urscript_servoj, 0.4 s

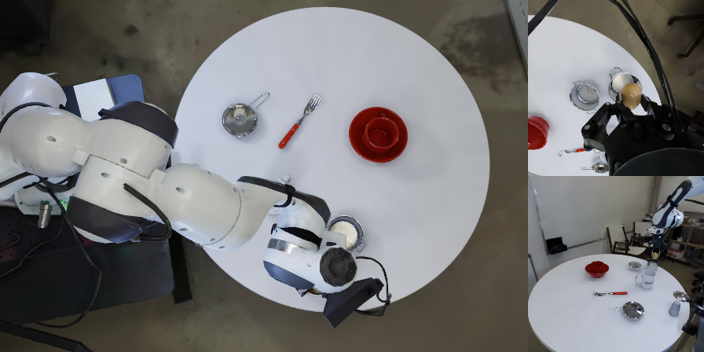R joints -35 44 3 -102 -4 146 -146, 545 -344 120, 0 0 -100, -90 -44 0, 43. Camera 399 -397 1415, 5 25 -97, 98 -19 0
servoj([-0.6119, 0.7681, 0.0478, -1.7868, -0.0645, 2.5519, -2.5441])
rq_move(130)

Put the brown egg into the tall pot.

servoj([-0.5945, 0.9190, 0.0385, -1.6927, -0.0668, 2.6101, -2.5322])
rq_move(247)
